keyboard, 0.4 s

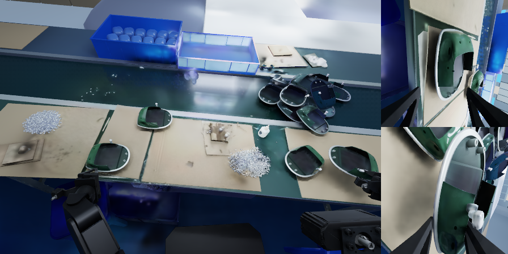R 730 640 231, 12 65 75, 18 -76 63, 38. L -351 689 225, -14 60 79, 2 -79 61, 63. Camera 775, 4 82 57, 100 -5 0

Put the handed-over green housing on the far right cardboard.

R> d34 f14 s7 e6 x12
